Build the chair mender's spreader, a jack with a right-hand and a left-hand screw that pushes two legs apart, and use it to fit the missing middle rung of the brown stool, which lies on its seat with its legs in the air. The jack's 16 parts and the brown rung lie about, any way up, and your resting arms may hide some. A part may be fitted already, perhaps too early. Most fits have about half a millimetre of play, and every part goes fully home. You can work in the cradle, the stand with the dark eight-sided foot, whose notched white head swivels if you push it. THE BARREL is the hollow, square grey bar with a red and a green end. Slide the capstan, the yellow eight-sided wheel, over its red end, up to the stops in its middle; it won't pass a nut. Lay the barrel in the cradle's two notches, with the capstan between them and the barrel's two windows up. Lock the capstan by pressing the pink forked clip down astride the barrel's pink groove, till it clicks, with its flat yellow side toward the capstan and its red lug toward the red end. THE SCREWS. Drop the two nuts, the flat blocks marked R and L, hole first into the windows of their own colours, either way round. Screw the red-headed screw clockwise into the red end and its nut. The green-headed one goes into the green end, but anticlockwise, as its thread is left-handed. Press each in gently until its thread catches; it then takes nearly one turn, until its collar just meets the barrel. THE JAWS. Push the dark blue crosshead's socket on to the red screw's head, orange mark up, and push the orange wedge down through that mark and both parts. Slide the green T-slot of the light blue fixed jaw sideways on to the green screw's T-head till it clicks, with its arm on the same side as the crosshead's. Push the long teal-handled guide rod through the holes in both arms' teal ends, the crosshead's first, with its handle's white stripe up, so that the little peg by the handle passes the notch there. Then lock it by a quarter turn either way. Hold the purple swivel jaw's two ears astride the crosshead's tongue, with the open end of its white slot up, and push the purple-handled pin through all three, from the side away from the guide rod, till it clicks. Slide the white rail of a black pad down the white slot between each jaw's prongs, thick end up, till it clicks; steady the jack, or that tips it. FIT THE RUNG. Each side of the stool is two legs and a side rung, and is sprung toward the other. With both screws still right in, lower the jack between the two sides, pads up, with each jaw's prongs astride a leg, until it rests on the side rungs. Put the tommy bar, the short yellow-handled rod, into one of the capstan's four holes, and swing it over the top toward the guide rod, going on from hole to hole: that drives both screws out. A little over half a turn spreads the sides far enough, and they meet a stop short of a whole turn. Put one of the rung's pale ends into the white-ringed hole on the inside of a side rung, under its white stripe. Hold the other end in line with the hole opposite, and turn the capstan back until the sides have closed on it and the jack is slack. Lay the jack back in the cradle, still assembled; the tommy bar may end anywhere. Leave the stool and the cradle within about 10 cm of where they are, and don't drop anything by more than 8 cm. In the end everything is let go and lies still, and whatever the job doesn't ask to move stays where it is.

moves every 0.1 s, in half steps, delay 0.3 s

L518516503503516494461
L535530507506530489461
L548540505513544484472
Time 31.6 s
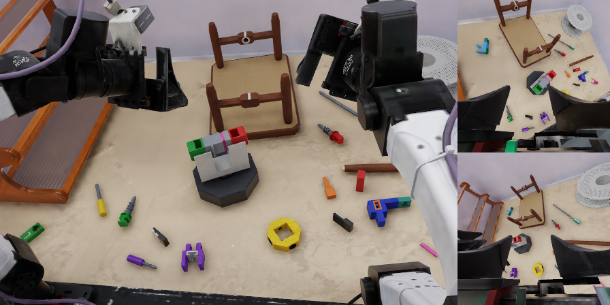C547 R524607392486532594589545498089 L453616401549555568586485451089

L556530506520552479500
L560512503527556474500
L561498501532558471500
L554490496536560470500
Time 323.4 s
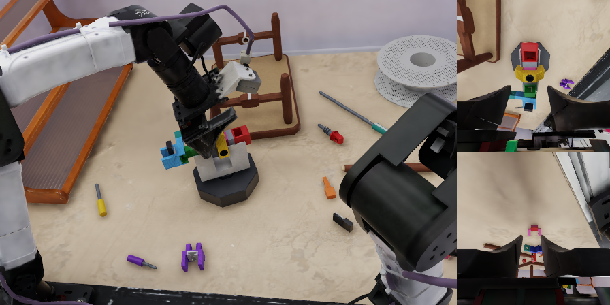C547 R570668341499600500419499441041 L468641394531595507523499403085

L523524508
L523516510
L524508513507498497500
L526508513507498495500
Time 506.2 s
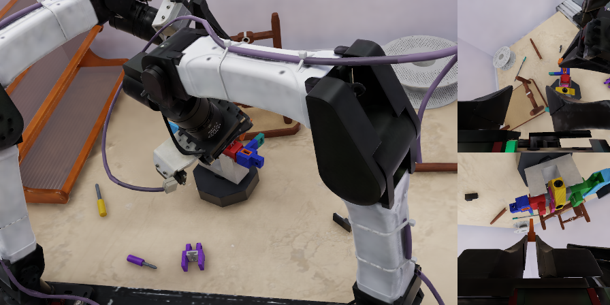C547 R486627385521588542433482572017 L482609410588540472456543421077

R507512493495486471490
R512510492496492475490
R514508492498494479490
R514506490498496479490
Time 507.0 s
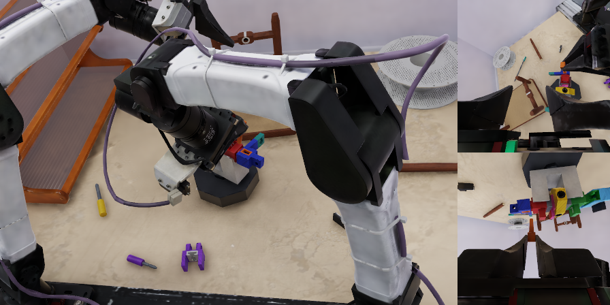C547 R484629385527587542424491565017 L482609410588540472456543421077

R504502499
R502504498
R500504498
R500504498
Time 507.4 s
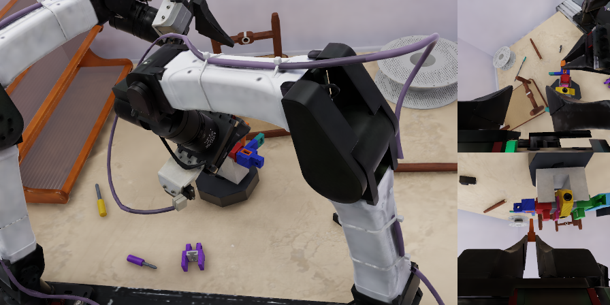C547 R485629384531585542423497564017 L482609410588540472456543421077

R502510500496498497490
R504514503495496493490
R502518502495494493490
R502522500497496495490
R502516500
R497508504
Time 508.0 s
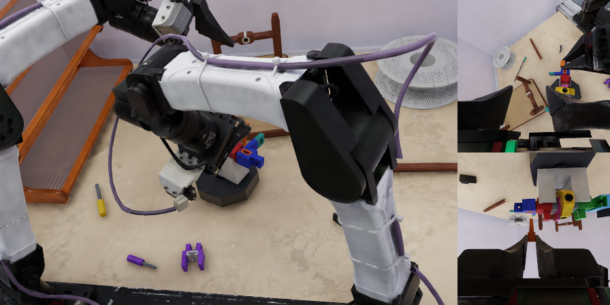C547 R485630384532585542423498563017 L482609410588540472456543421077

R495502505
R495500505
R495500505
R495500505
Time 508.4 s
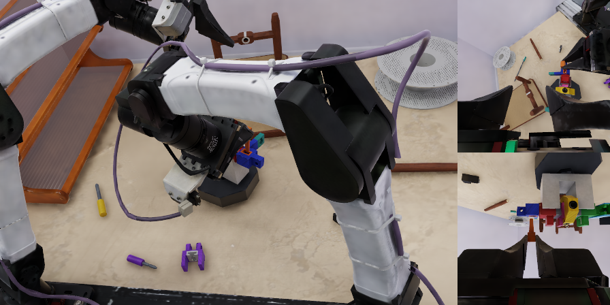C547 R486632384534585540422502562017 L482609410588539472456543421077

R497500504
hold
hold
hold
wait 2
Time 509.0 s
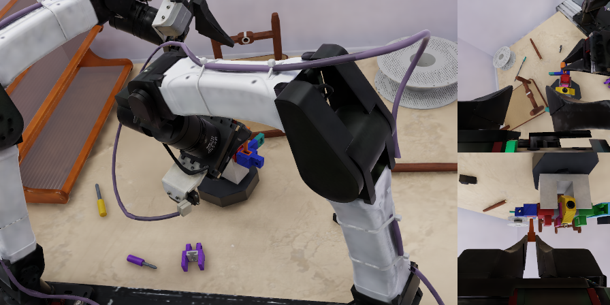C547 R485632384533585541422501562017 L482609410588539472456543421077

R502500500498500498490
R502502500
R500504500
R500506500497500495490
R500508500
R500510500497500493490
R500510500497500493490
R500510500495500493490
R500510498495500493490
R500510498495500493490
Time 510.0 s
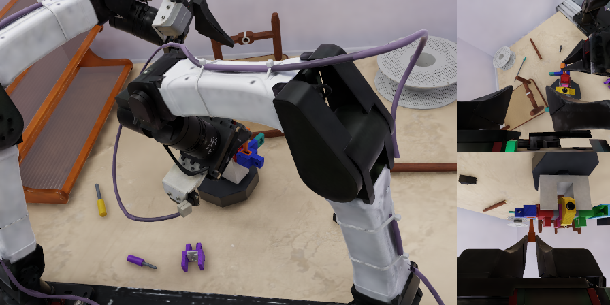C547 R485633384534585541421501562017 L482609410588539472456543421077

R500506498497500495490
R500504498
R500504498
R500504498
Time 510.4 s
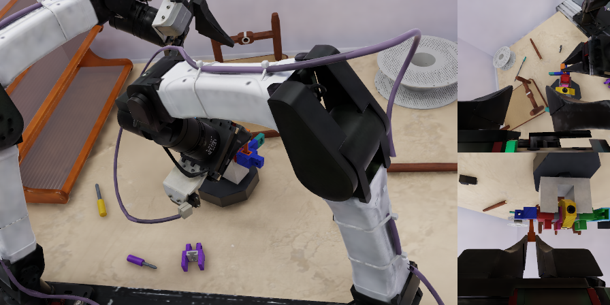C547 R485634384535585540421503562017 L482609410588539472456543421077

R500504498
R500504498
R500504498
R500504498
hold
R500504498
R500504500
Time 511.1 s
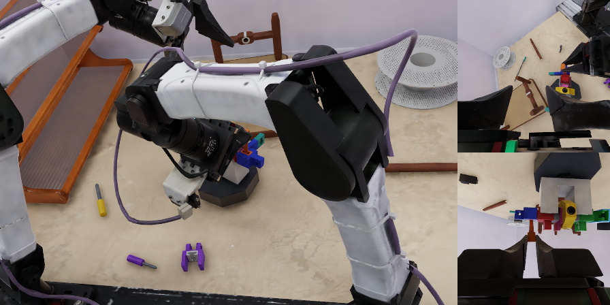C547 R485635384536584540421504561017 L482609410588539472456543421077

R500506498
R500510498
R500514498
R500516498
R500520498
R498522498
R498524498
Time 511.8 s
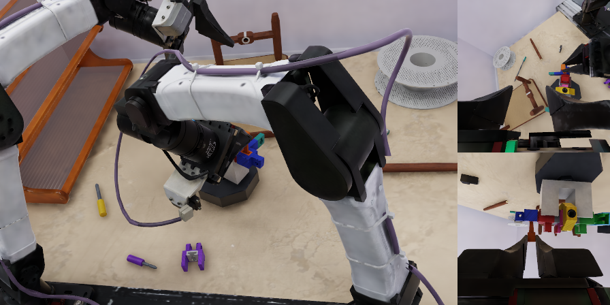C547 R485635384537584539421506561017 L482609410588539472456543421077

R497528495
R497532495497502506490
R497534495497504506490
R500500500500500500490
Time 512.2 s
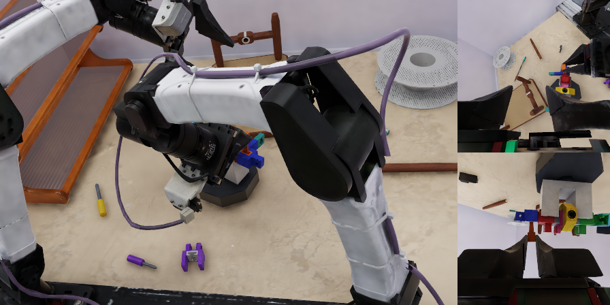C547 R485636384538583541421506560017 L482609410588539472456543421077

hold
hold
hold
R500500500497504506490
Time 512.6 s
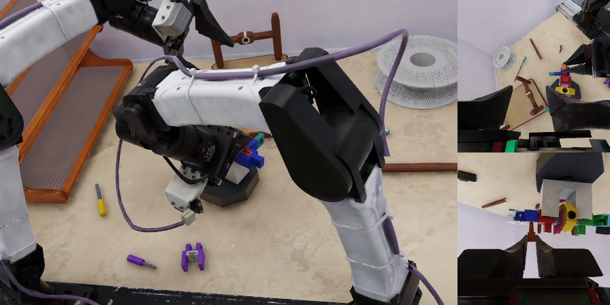C547 R485636384538582542420507560017 L482609410588539472456543421077

R500498500496506509490
R500498500496506509490
R500498500497506508490
R498498500499504506490
R498498500499504506490
R498500500499504506490
R498500500499502506490
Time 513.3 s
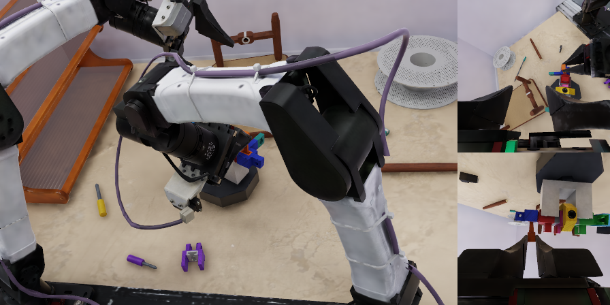C547 R485635384538583540421507561017 L482609410588539472456543421077

R498498498
hold
hold
hold
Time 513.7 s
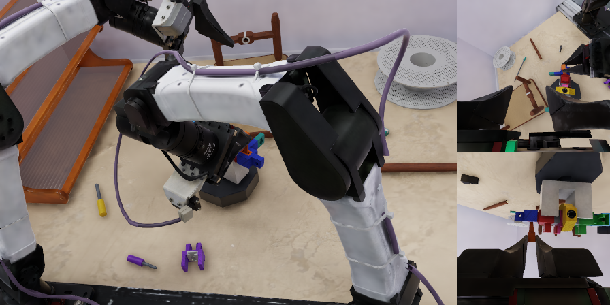C547 R485636384537584539421506561017 L482609410588539472456543421077

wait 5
R498498500
R498502500
hold
R500506500
R500508498
R502510498
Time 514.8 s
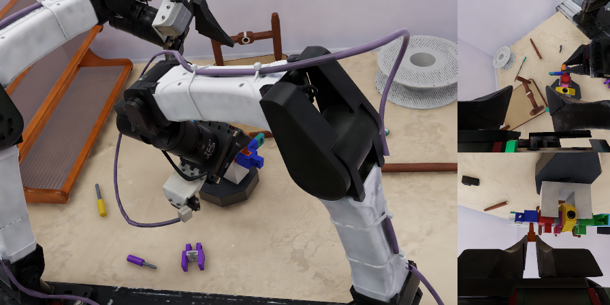C547 R485636384537585539421506562017 L482609410588539472456543421077

R501510496
R502510498
R502508498
R502506498
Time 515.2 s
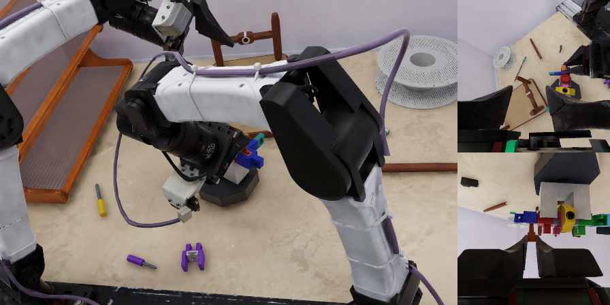C547 R485637384536585539421505562017 L482609410588539472456543421077

R502504498
R502504498
R502504498
hold
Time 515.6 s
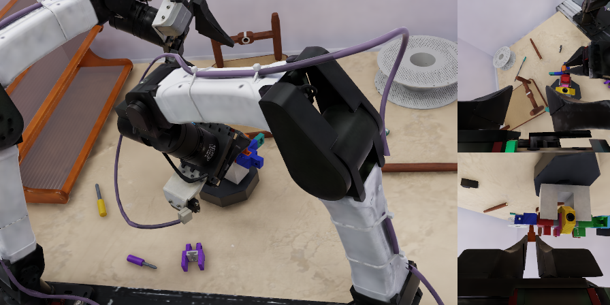C547 R485637384536585539421505562017 L482609410588539472456543421077

hold
hold
hold
R502502500
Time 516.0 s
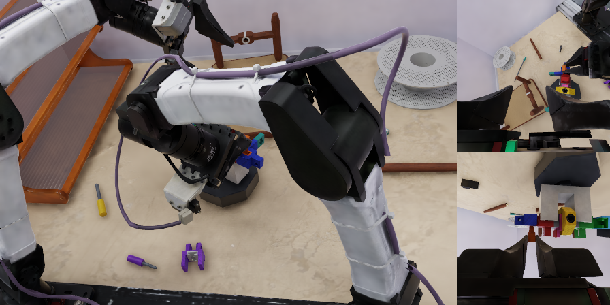C547 R485638384536585539421505562017 L482609410588539472456543421077

R500506498
R500508498
R500510500
R498510500
R498512500
R498512500
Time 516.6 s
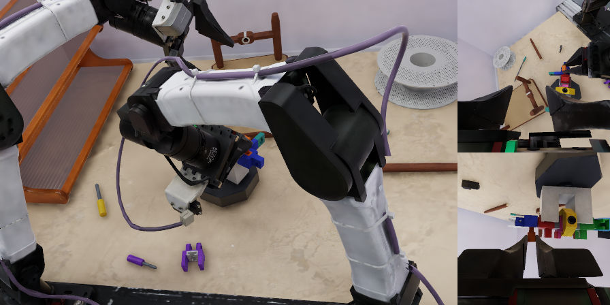C547 R485639383536585539422505562017 L482609410588539472456543421077

R498514500
R498514500
R498514500
R498512500
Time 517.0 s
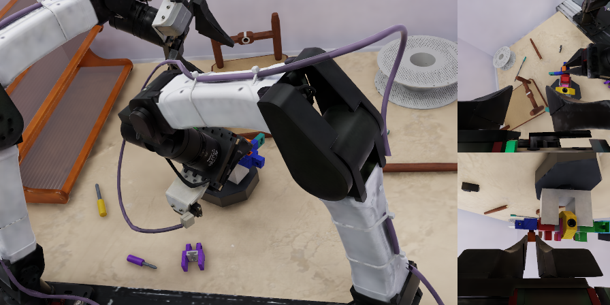C547 R485640383536585539422505562017 L482609410588539472456543421077

R498508500
R500506500
R500506500
R500506500
